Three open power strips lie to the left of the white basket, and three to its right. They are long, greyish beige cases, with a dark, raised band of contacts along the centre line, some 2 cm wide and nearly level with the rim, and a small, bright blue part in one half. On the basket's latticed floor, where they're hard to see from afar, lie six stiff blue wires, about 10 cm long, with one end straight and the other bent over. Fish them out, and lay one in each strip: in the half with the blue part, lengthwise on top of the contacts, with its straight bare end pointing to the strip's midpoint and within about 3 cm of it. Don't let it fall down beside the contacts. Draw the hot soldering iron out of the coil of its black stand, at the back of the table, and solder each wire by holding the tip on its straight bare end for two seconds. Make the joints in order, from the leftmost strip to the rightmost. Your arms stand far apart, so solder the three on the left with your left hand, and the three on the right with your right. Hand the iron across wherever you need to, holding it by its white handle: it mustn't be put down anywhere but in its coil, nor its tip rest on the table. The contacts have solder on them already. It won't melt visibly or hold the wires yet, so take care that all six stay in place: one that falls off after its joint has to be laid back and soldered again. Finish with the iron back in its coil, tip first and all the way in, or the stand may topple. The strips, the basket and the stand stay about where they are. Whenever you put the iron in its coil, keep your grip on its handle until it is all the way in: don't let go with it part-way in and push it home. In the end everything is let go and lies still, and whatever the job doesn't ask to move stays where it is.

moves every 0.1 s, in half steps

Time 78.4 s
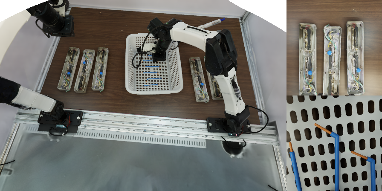C566 R516695385484599502510499599003 L427634373502593536600501493025

R514410501500518500500 L560536475489534506500
R514384508505524503498 L566558474489538506500
R516364511507530505498 L567568478489540506500
R521350513509534506498 L570566485492540503500
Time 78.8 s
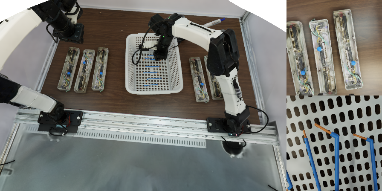C566 R518687383487599500520502598003 L435640369504595531597504477025

R525348512511538506498 L577562490496540503500
R524382510509530506498 L560550493496532501500
R538396505507532505498 L564554492496532501500
R550404505507536503498 L568556492496536501500
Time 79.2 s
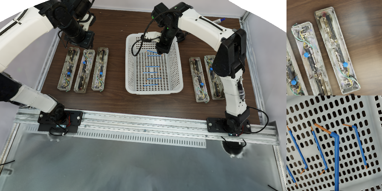C566 R520674383486599504531501595003 L442646368506595530593505464025

R556406504507538503498 L573562487496538501500
R576416502509542504498 L582562483494542501500
R591432496509542504498 L583558485494542501500
R598452492507542503498 L583552485494540501500
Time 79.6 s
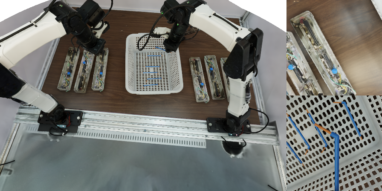C566 R529666380488599505547501588003 L452653367510596528586506449025

R594460501511542504498 L584548481494542501500
R589466508513540506498 L584542479494540501500
R591474506513540506498 L587534476494542501500
R564472515514530508498 L568522482496532499500
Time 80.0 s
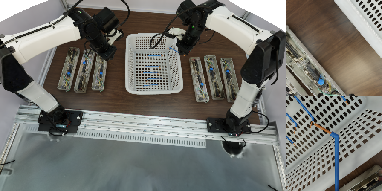C566 R547665375492599506564501577003 L464661365512597523574507433025

R564472515516530507498 L572508485498532498500
R566476514515530505498 L576500484497534496500
R584484505513536504498 L590498482496538499500
R567478510513528504498 L571506477494532499500
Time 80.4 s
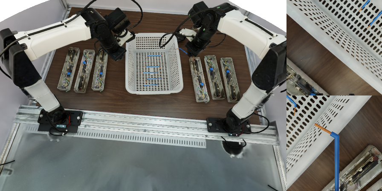C566 R557665373492599507574501567003 L475660365516596522564506424025

R569478512515530505498 L566508474492532501500
R569484512515530503498 L564508470492534503500
R584494503513534502498 L582502469492540503500
R567488510513528502498 L563506468492534503500
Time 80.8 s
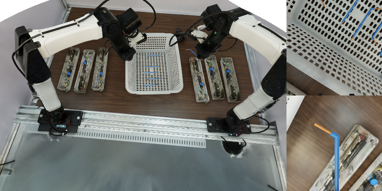C566 R567665371493599509582500558003 L485660365519596520555506417025

R567488512513528504498 L556516463489534506500
R569494510513530504498 L550520464489534508500
R584502503513534502498 L563520466491538506500
R569496508513528502498 L552520464491532506500
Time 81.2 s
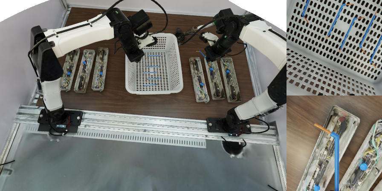C566 R580668368495599510590500543003 L495662363520597516542506409025

R567492510514526501498 L544534462489534508500
R571496511514528501498 L538542465489536508500
R586504505512534500498 L547552467489540506500
R570498507510528500498 L537546467491534506500
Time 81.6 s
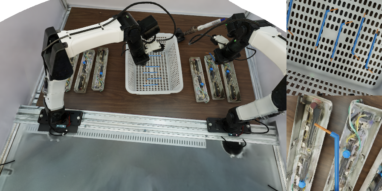C566 R589669366497599512595500532003 L500667362519597512531506405025

R569496510512526500498 L537548467491532504500
R572498507512526500498 L537544471492532501500
R586506501512530498498 L544548474494534499500
R572498505512524498498 L538542477493530497500
